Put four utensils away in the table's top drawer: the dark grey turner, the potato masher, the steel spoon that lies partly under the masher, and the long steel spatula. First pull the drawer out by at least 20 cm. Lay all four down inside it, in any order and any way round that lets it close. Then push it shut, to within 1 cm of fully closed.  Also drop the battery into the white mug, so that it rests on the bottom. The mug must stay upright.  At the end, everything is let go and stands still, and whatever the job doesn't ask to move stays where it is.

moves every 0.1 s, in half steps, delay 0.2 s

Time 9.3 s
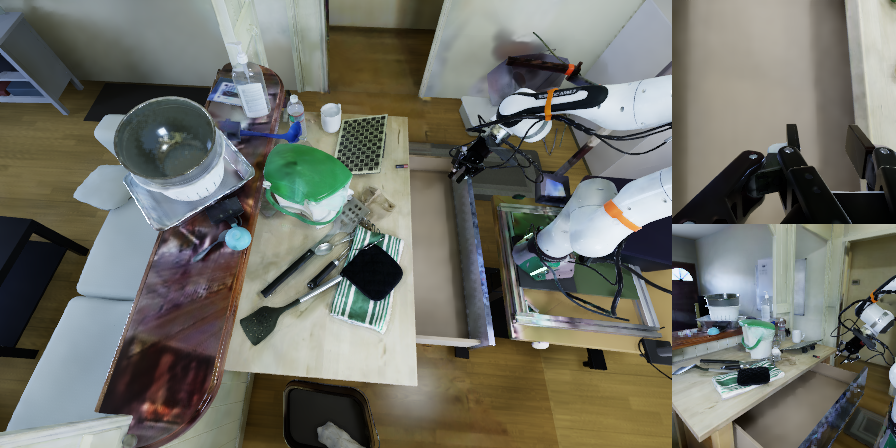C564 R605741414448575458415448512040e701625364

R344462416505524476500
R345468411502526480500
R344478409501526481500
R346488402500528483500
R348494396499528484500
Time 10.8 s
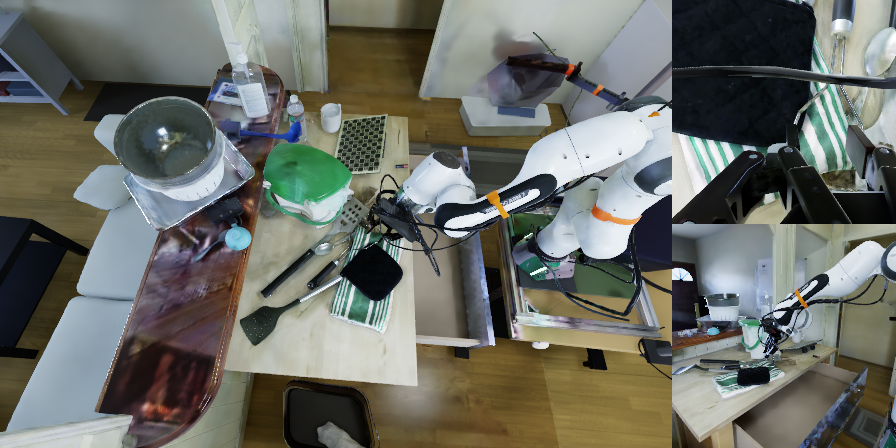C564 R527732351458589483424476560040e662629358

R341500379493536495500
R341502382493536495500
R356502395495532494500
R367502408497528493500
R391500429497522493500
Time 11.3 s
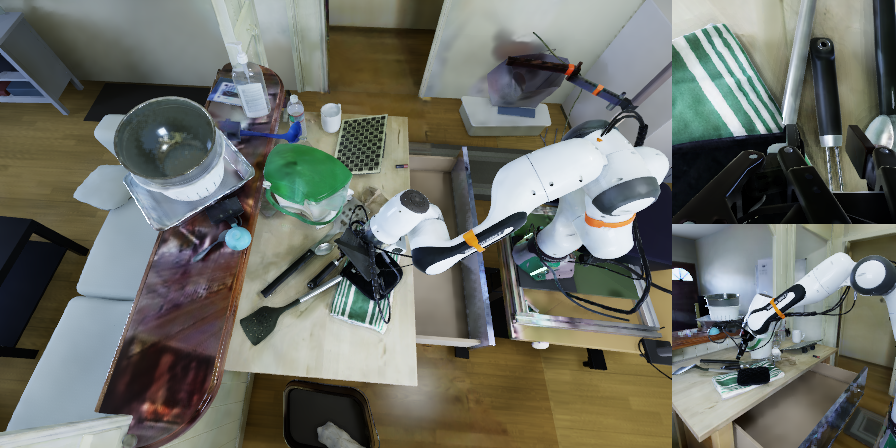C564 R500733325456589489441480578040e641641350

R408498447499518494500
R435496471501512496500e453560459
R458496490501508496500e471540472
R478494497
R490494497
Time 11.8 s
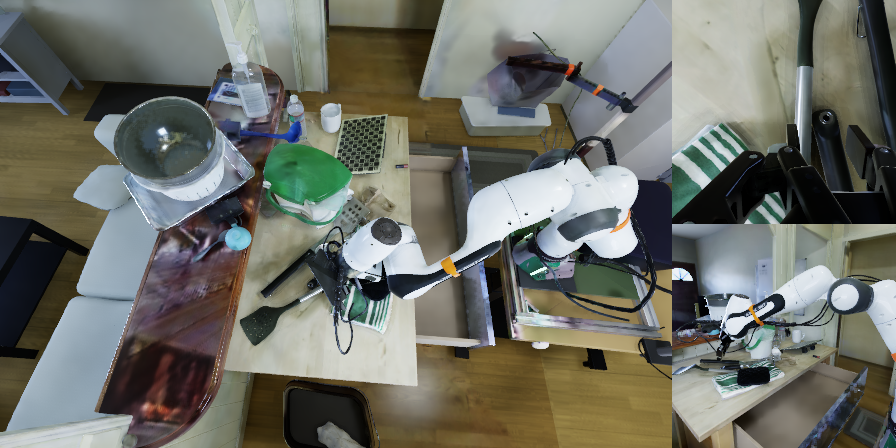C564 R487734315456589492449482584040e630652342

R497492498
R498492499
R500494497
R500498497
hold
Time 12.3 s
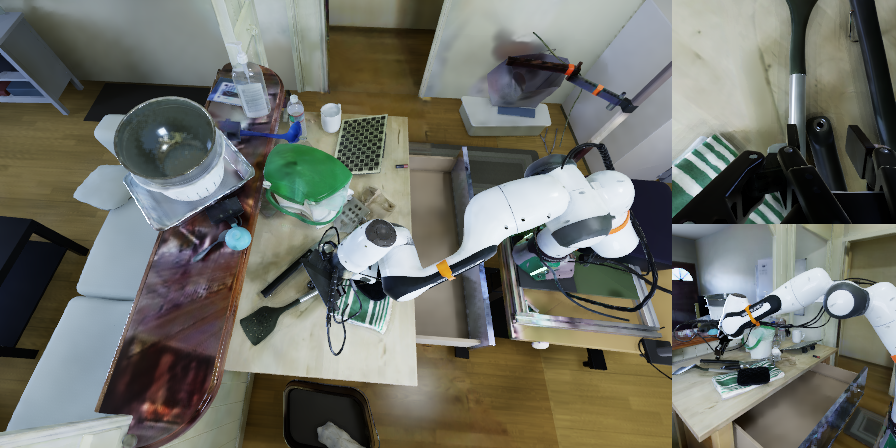C564 R485733315456590493451482585040e628654340

R501504498
hold
hold
hold
hold
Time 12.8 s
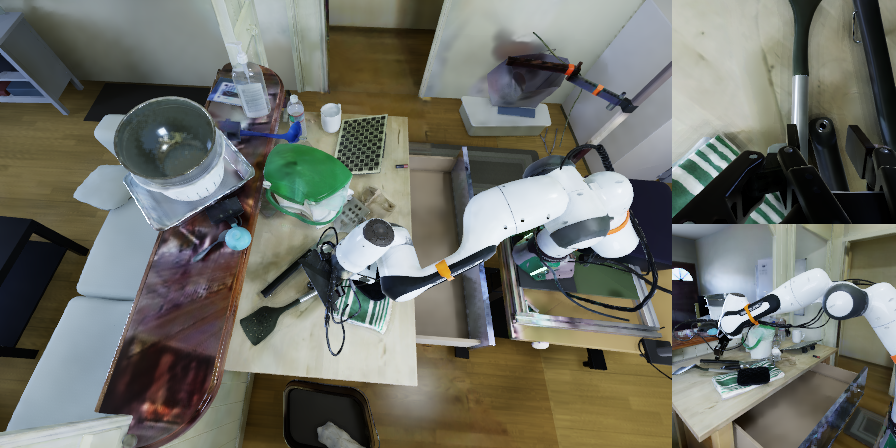C564 R485733314458590493450483585040e628655340

hold
R490520493
R479540485500502500500
R468560480
R459572478500504503500e464566464
R457572481500506503500e463570462
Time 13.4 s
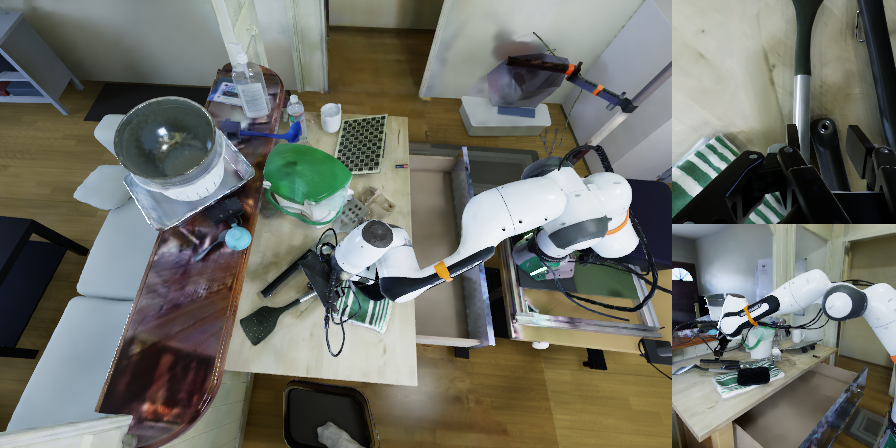C564 R484735313458590493449483585040e627656339

R454564485501504506500
R456554486501502506500
R456548493500502507500
R458542500500502507500
R459540503498502506500e476558483
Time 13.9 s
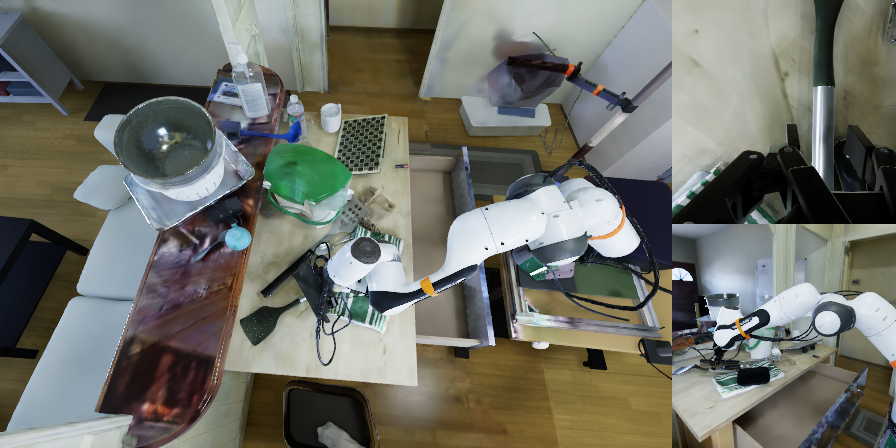C564 R480748310459591494451484585040e622666334

R466526503498502506500e483546486
R473514503
R481506499
R487500501
R489500505
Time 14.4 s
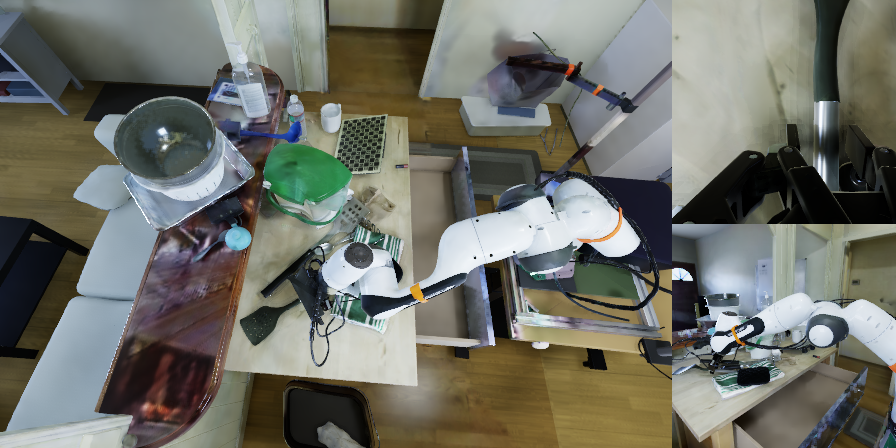C564 R476754310458591494451484586040e619673332

R491500506
R493502507
R495504504
R496502502
R496500502
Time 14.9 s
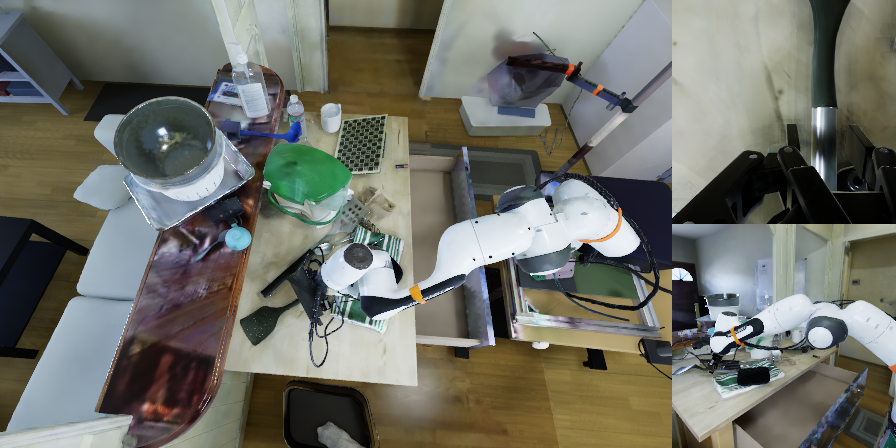C564 R475754310458590494451483586040e618674332

hold
hold
hold
hold
hold
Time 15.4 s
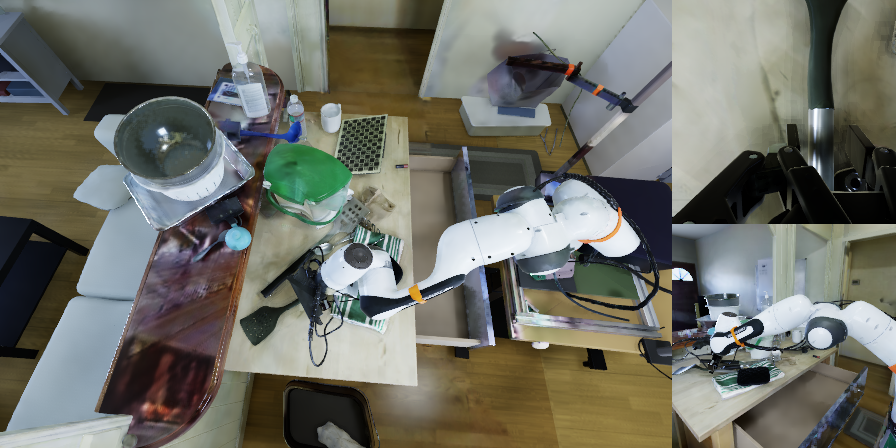C564 R474754310457590494452482586040e618675332

hold
R501500498500500500460
R501500498500500500460
R502500497498500499463
R502500497498500499472
R495490494498500499481
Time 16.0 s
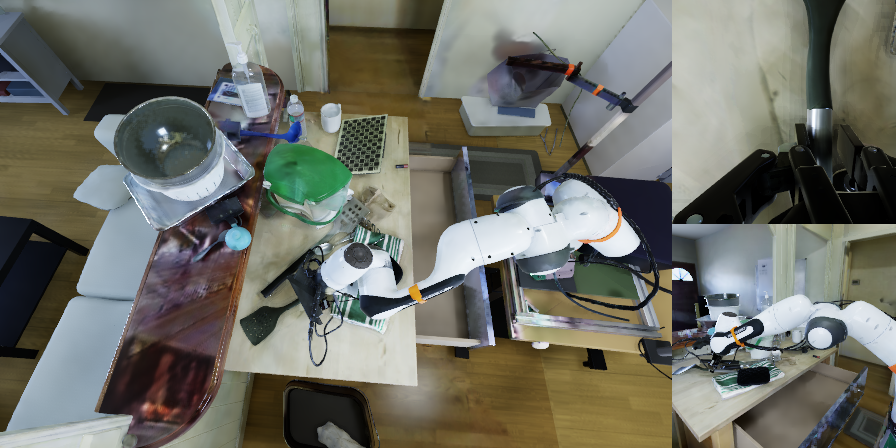C564 R474754310457590494452482586024e618675332

R487480491498500499483e497520488
R485456490500500500483e497516488
R486436492503498500483
R503430492504496498490
R519430494505498496490
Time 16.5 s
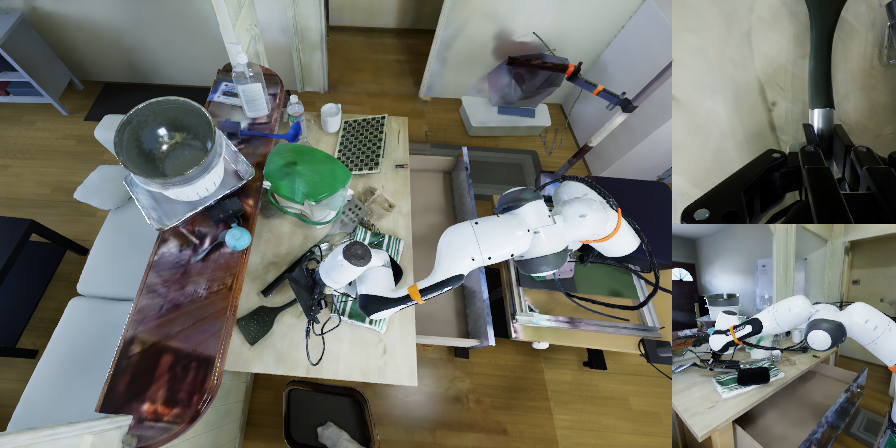C564 R473751309456589492453484587017e618675332

R544442500503498495490
R568450502505498493490
R590460505503500492490e571400469
R603464510503500492490e584390469
R602468512502500494490
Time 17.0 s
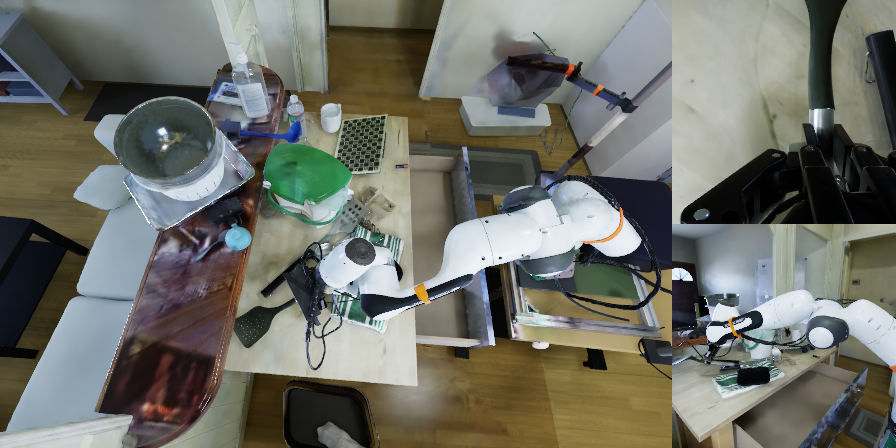C564 R474740307455589493452482586017e621670330

R596472514
R575480519
R557488521
R539492521
R529494518
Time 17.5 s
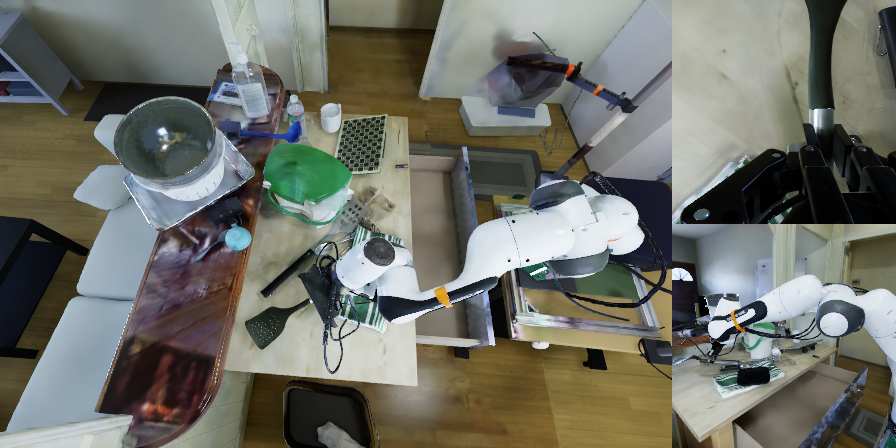C564 R484736306456590494452483586017e629660326

R524492515
R522492511
R521492508
R517496507
R513502506
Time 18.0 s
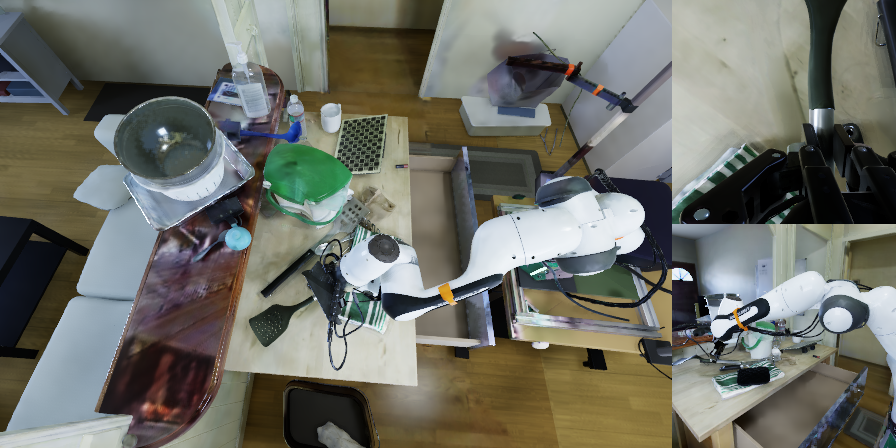C564 R487736307456590494452483586017e631657327

R505504503
R500506503
R496504499
R494502498
R494500498
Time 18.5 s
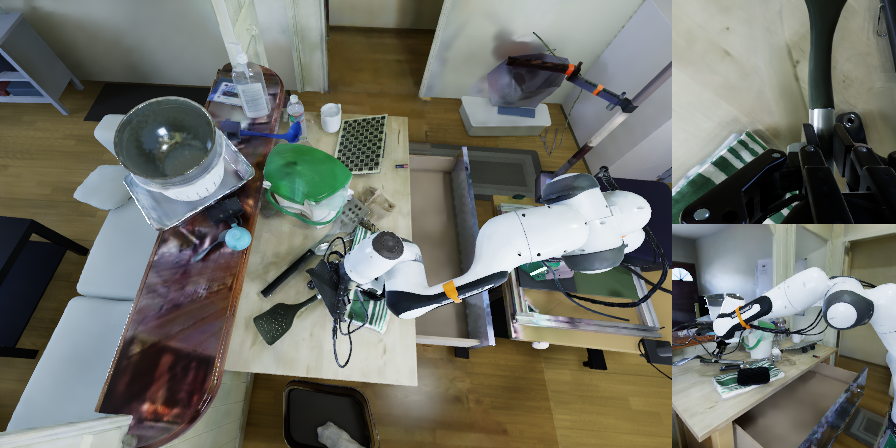C564 R489735308457590494452483586017e633655327

R494500498
R494500498
R494500498
R494500498
R494500498
R494500498
R521496512502494501490
R546494528503488500490
R598490555504476498490
R645484576503470495490
R682478593502464494490
R704476599500462493490
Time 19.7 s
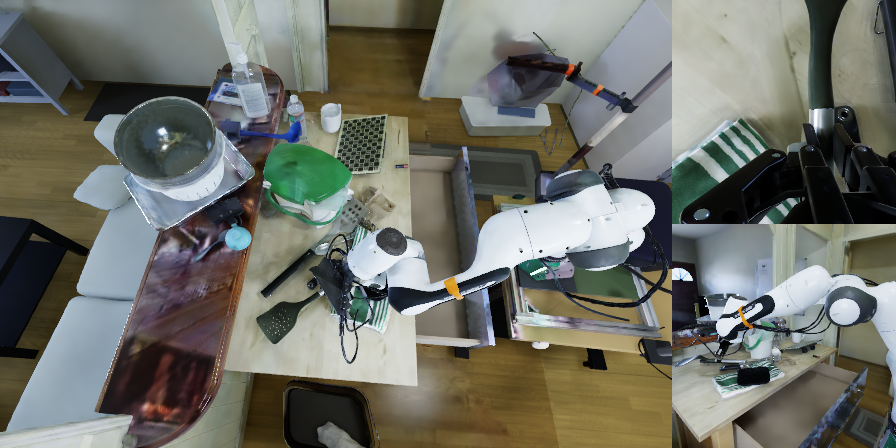C564 R492735312456590493446480582017e636651329

R711480604499460494490
R711486607499458494490
R702492612500458497490
R693494618500460497490
R680498626500460500490
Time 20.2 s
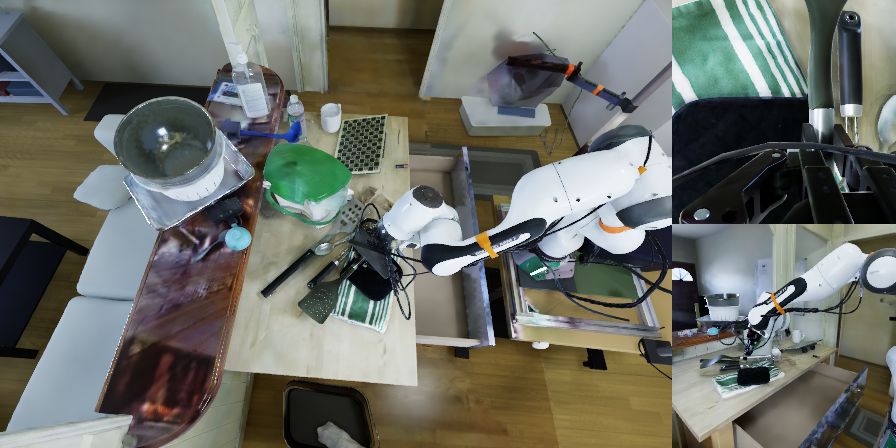C564 R519732333460591486430480568017e654633344

R669500628500462500490
R660502631499462502490
R652504631499464502490
R649504628497464500490
R646504626497464500490
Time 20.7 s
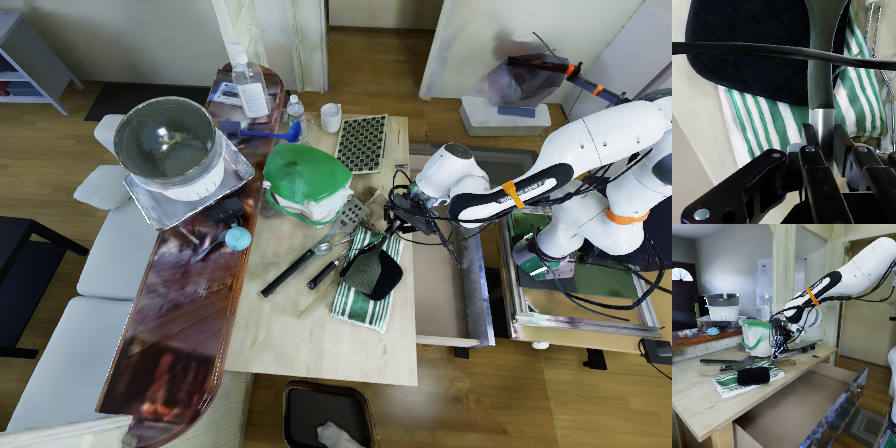C564 R547733364464591480417478551017e676626364

R641504625496462499490
R640504624497462500490
R635504624496464502490
R633504624496464502490e585516536
R630506625496464502490e569514527
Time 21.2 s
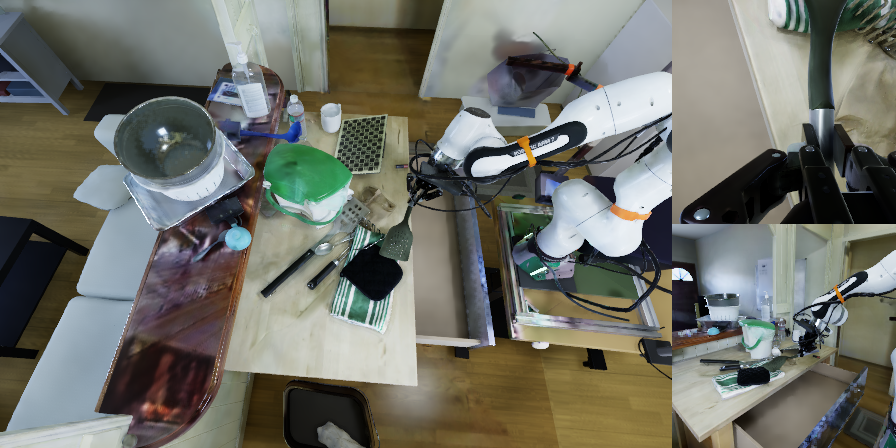C564 R569735393467591474409477534017e692626376

R626508627496464502490
R613524625497466500490
R599536620497470500490
R575556598500474497490
R552572579501478496490
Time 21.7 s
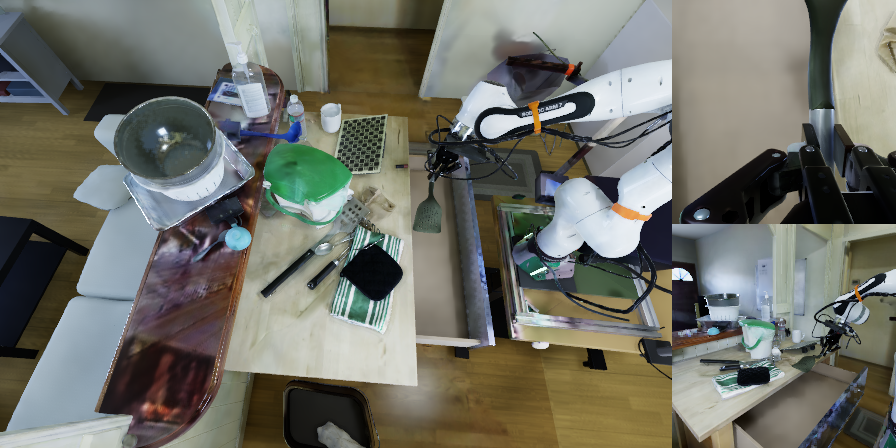C564 R590739419468588466405473518017e699628382

R528580554502484494490
R514580539503486492490
R505556528504490491490e414498500
R497562525506492492490e458516539
R493574527505496493490
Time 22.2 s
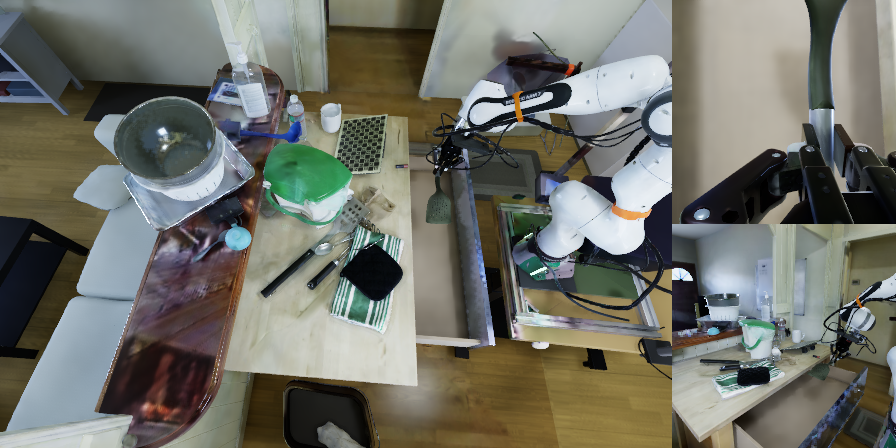C564 R597752429470587462405472511017e692630387

R490610527
R483640524
R467658518492500501490
R452668515490500503490
R441656510490502503490
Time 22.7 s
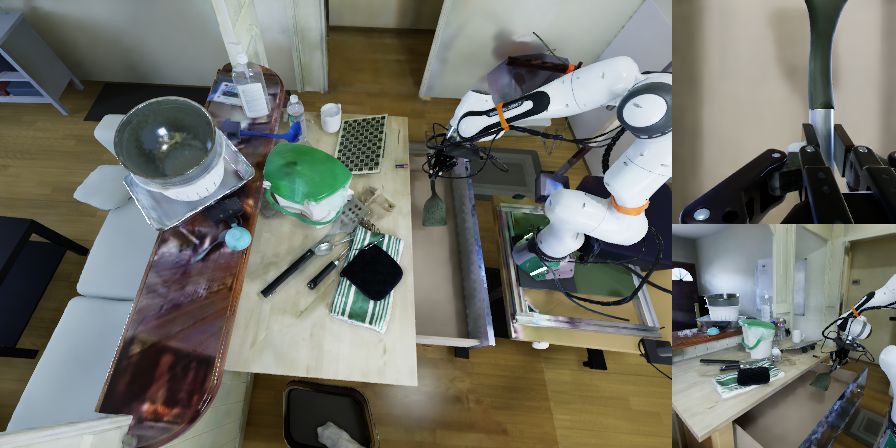C564 R597771435474591467403475506017e685637400

R434644510492502501490
R442612505493502500490
R452588505
R468554507
R481528509
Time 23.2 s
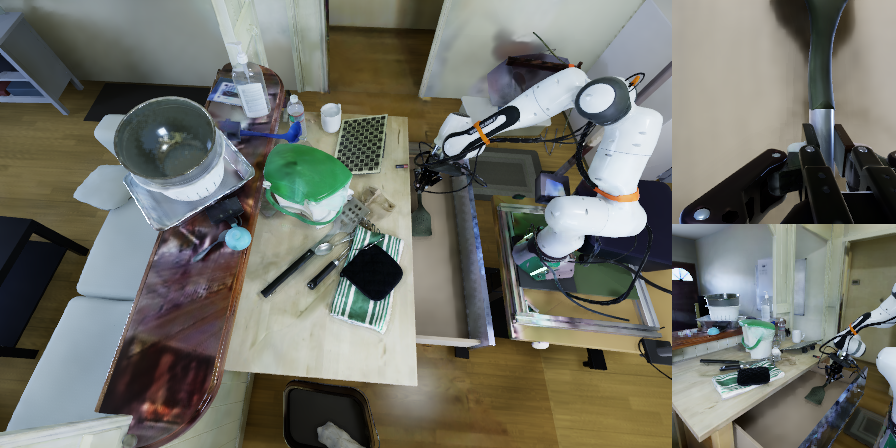C564 R590794436472588463404473507017e681653419

R491512509
R496506509
R498506506503500495490
R498506503503500495490
R496506502
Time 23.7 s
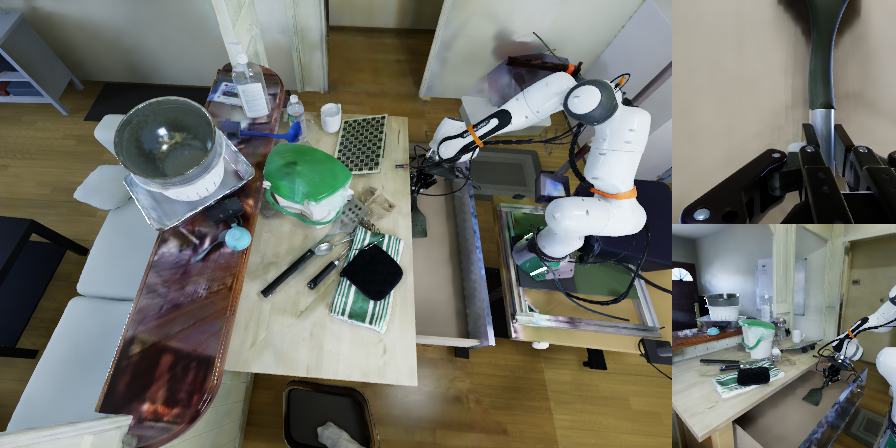C564 R587798436472588462404473508017e679658423

R497504500
R499504502
hold
hold
hold
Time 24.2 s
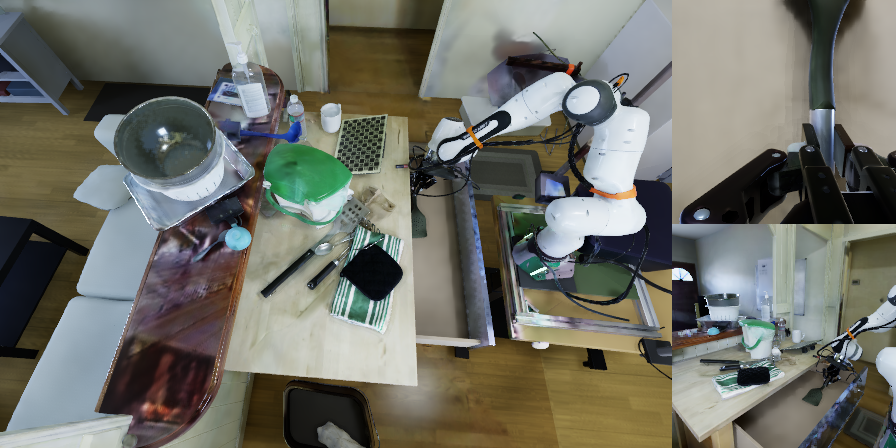C564 R587799436473589463404474508017e679658423

hold
hold
hold
R500498500500500500523
R500498500500500500523
R512470511500500500523
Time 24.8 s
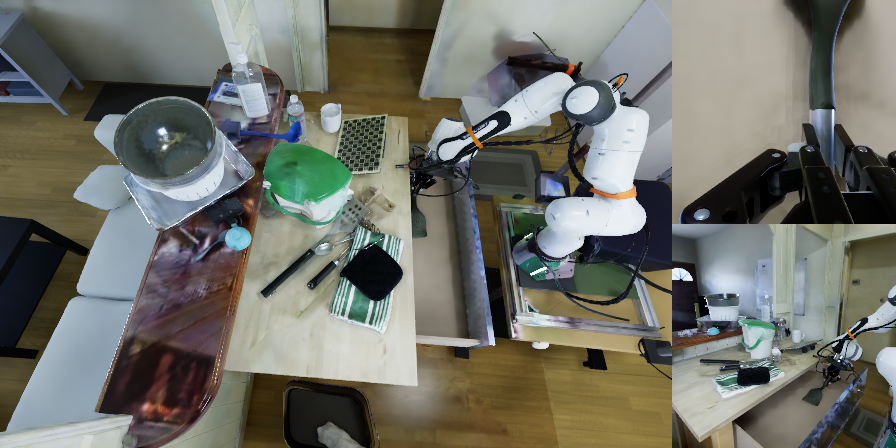C564 R587799437473589463404474508017e679658423

R525442520500500500515
R543414523502502501506
R559392520502502501500
R551376497508512503500
R540370472514520508500
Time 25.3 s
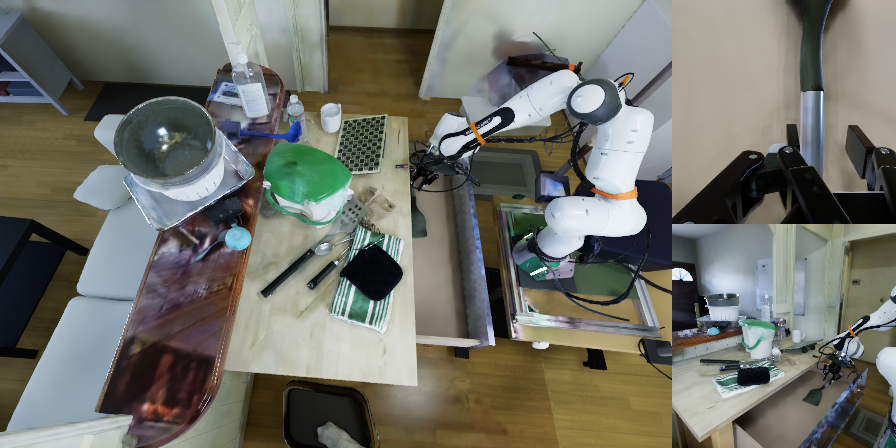C564 R588792443470589466404472510040e683654420

R525376451519524508500
R521388443524528507500
R526412447524528505500
R531432453520526502500
R534448463516524502500
